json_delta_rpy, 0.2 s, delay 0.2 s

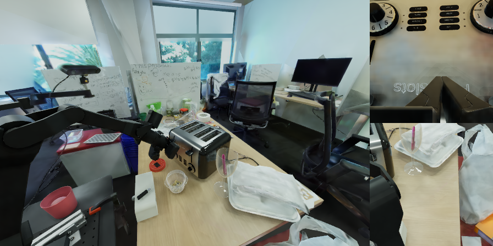R 499 182 145, 72 1 -70, -6 100 -4, 0. Camera 297 -275 523, 45 78 -44, 86 -51 -4

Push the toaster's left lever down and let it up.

{"arm": {"position": {"x": -0.8, "y": 7.3, "z": 6.6}, "rotation": {"roll": 1.4, "pitch": -0.9, "yaw": 0.0}}}
